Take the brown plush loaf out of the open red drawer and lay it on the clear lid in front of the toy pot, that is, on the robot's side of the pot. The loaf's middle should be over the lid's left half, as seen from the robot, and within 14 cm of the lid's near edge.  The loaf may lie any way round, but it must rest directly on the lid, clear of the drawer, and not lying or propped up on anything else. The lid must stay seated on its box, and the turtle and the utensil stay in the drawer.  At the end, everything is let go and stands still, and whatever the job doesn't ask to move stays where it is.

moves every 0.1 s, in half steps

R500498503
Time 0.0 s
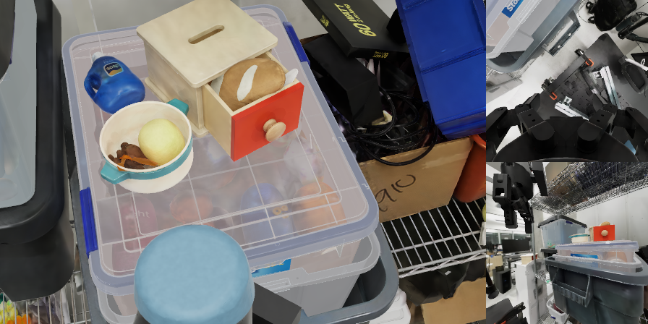C551 R495667299501600500586499448085

R499494508500496503500
R499486518500490503500
R498476532498482507500
R499466547499474511500
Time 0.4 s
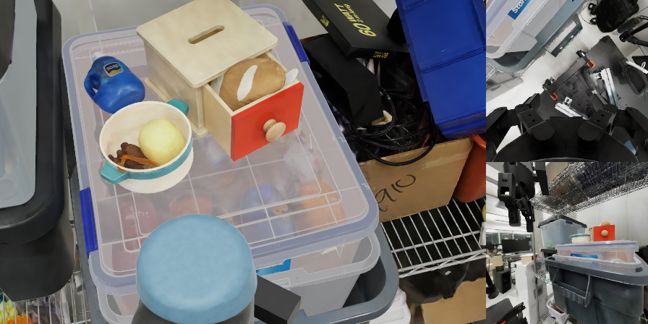C551 R494665302500600501587500452085

R498456562498468514500
R499448577500460516500
R500440591502454519500
R503436604502448522500
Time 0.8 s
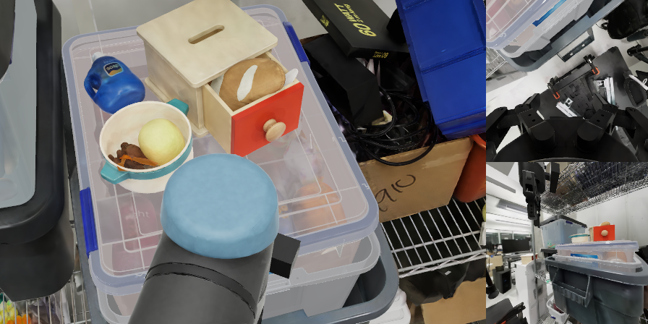C551 R494659310494600500594506466085

R505432616504442525500
R507428629507438525500
R510428639509434528500
R515428649512430529500
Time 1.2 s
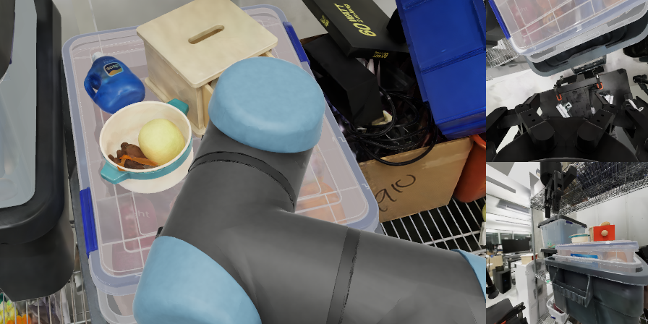C551 R495650326484599500598516491085

R518432656516428530500
R522436661519426531500
R527440664523426533500
R533446668528426532500
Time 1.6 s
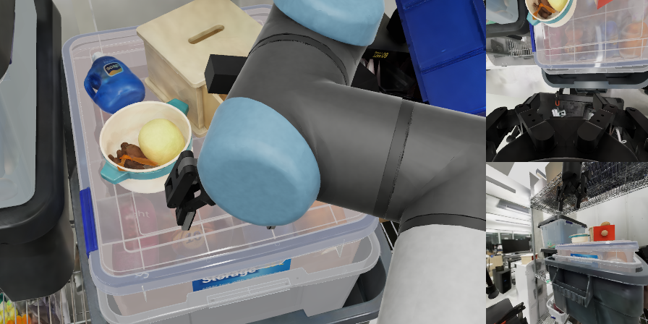C551 R497642345471596501593528523085

R535452668530426532500
R539460670535426531500
R543468667538428532500
R546476662542430531500
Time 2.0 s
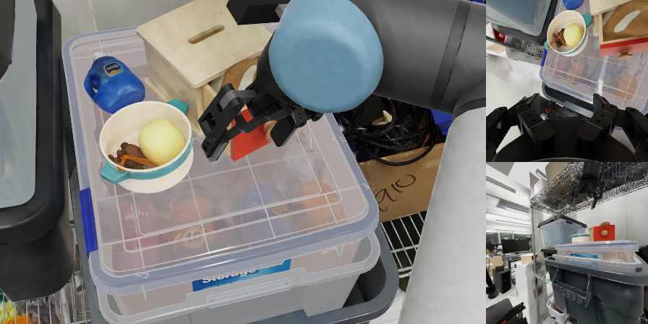C551 R501636365458591503577534554085

R550482657543434529500
R552490650545438528500
R553496642545440525500
R554504633547444524500
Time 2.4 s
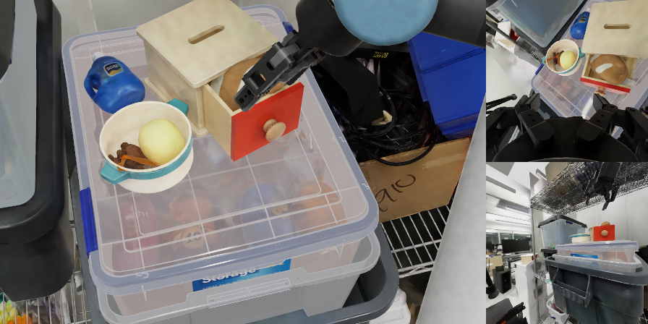C551 R507634384447584507555529578085

R551508623547448521500
R551514613546454520500
R548516603544458517500
R545518589541464516500
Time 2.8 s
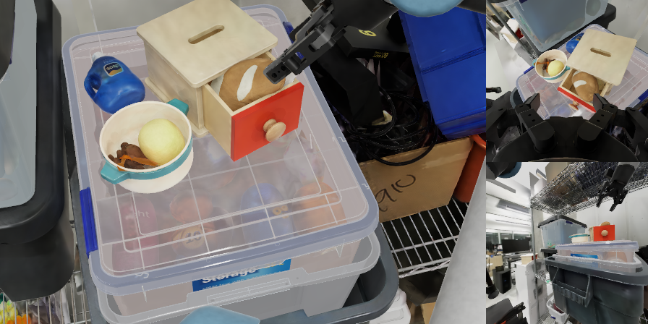C551 R513634398438578511535516592085

R542520579537468514500
R538520567533472512500
R532520554527478509500
R526518543522482508500
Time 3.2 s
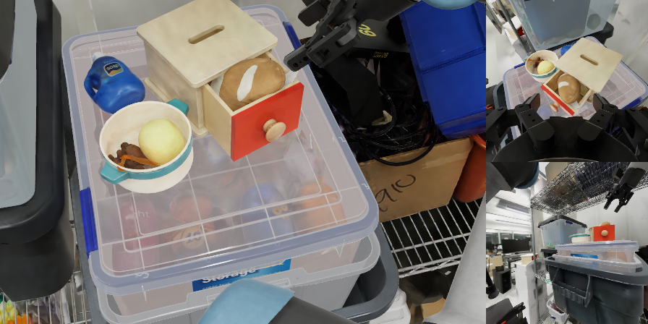C551 R517636406433573514523503597085

R519514531515488506500
R513512520508492504500
R509510511504496502500
R507508505
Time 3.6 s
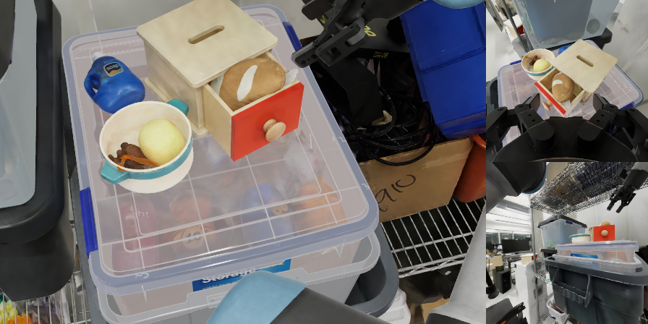C551 R519637409431571515519498598085

R504508502
R504506502
R503506500
R503506500
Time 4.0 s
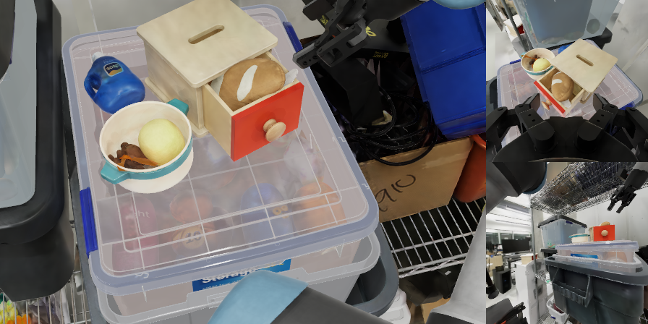C551 R519637409431571515519498598085

hold
hold
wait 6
R492506499
R483516498
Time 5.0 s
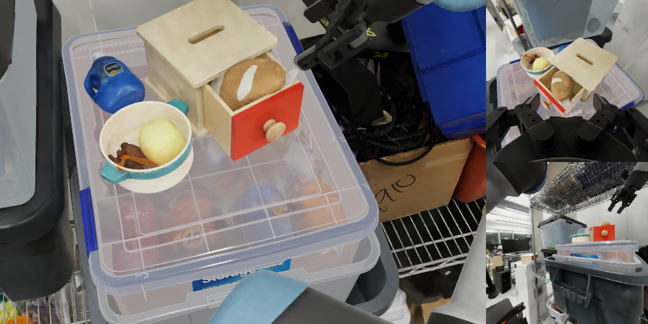C551 R519638409431571514519499598085

R476522496500502500500
R469526493
R465528494501504502500
R469520493
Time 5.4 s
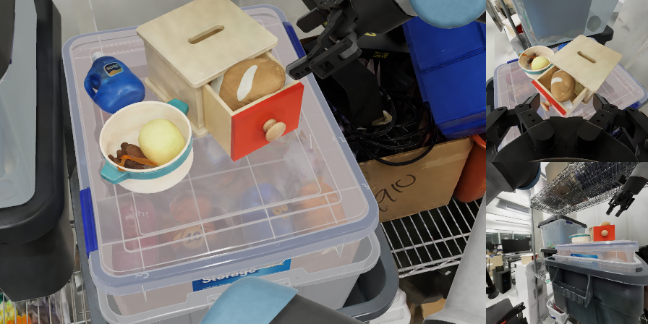C551 R517642409431571515520499598085

R468520495
R468520495
R466522496
R465524497502502499500
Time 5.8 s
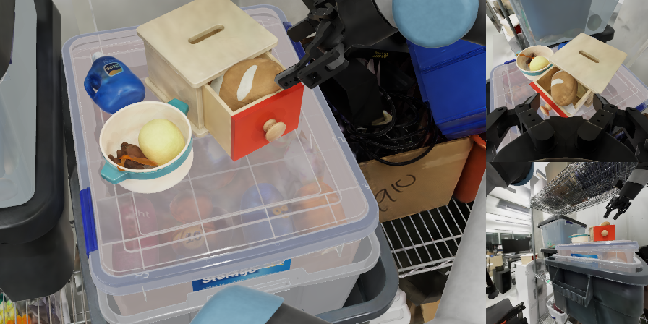C551 R514646409431570516521499598085

R470518498
R469518499
R467518500
R468516502
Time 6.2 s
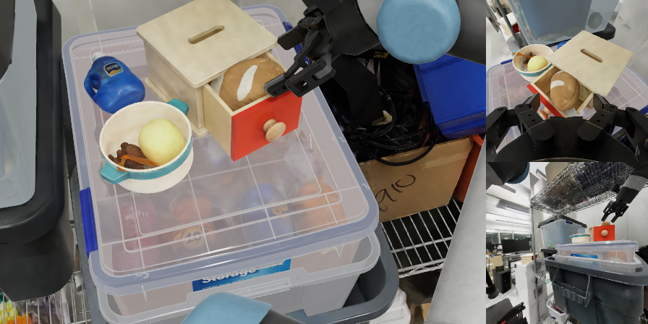C551 R510650409431571516522499598085

R470516501
R471514502
R477508500502500499460
R482504499502500499460
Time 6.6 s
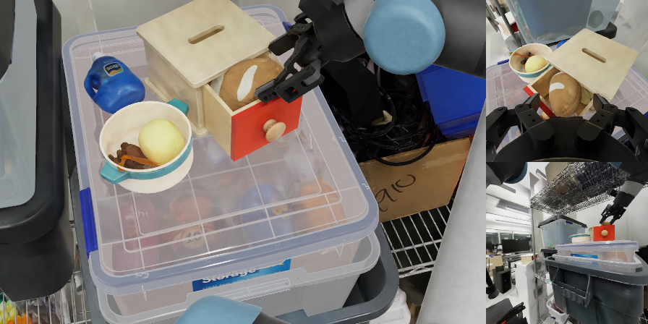C551 R508652409431571516522499598085

R487498500502500499460
R489494499
R492494499500500500460
R493492498500500500460
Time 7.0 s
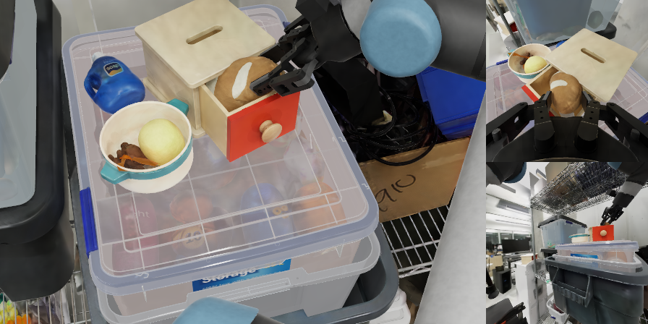C551 R507652410431571517522498597046

R493494498500500500460
R493494498500498500460
R498486497499496496460
R502478496498494491460
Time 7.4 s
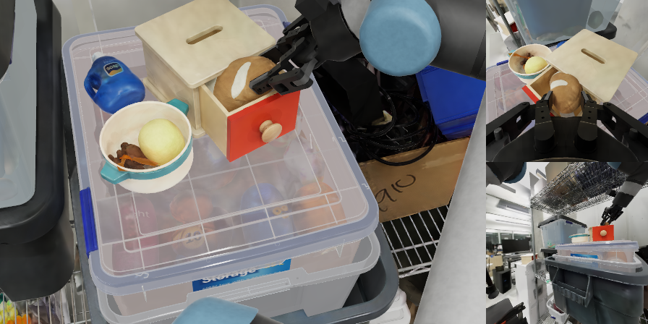C551 R507652409431571517522498598043

R508466494498492484460
R513456494496488478490
R517446492494488477490
R521438491496488478490
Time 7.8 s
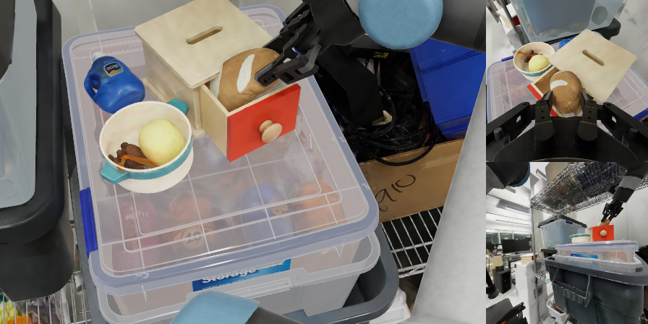C551 R509647409437576513518498598043

R530430484499494496490
R538424478502498516490
R532412470506504533490
R527402463509508547490
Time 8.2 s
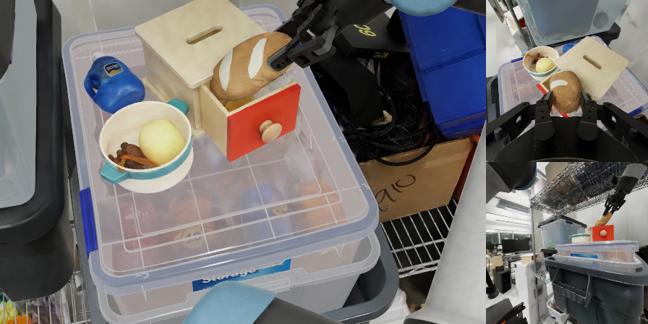C551 R513638406434574512517499599043

R510398454509510554490
R498392446510512558490
R481392434511514560490
R468396424511514560490
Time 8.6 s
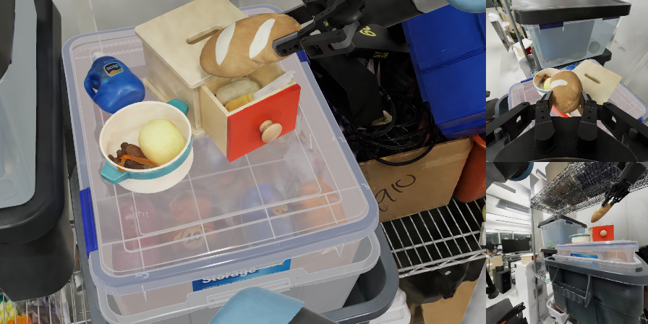C551 R513627400419556518521500598043

R470420439510512545490
R477444455506508531490
R486466473505504516490
R492480483503502508490
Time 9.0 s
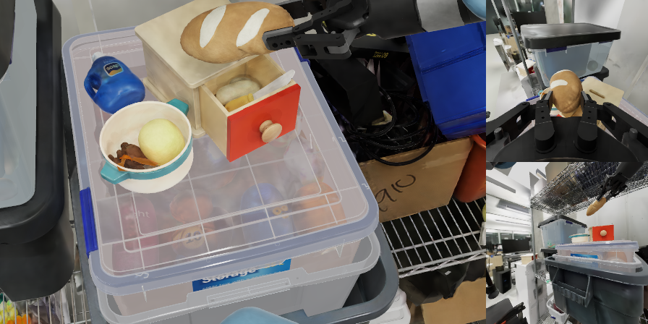C551 R510620395412542522525501597042

R495486491
R497490492
R498492497
R498494497
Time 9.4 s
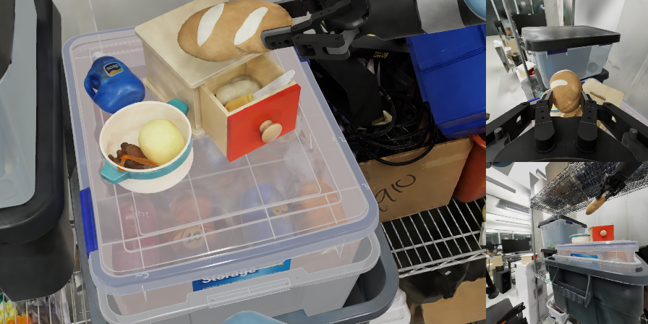C551 R510619394412541523525500597042

hold
hold
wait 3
R500506500
R498514494
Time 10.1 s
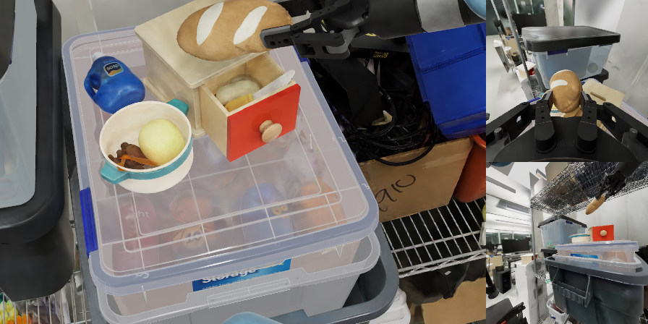C551 R510618394412541523525500597042

R495528484500500503490
R489544470
R484562454
R476580437501500504490
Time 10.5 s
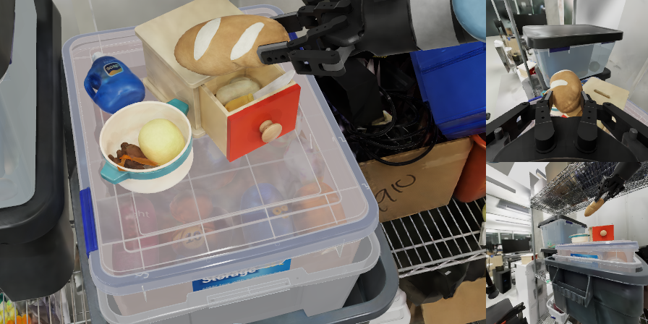C551 R508623391411540523525500597042

R468596421502502506490
R460612404502502506490
R451626389502502506490
R441634376502502506490
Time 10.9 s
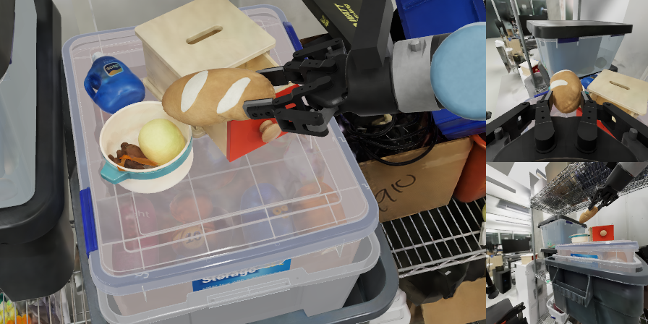C551 R504636380411538524526501597042

R435638368502502506490
R431638366502502506490
R430630369502502506490
R434618381
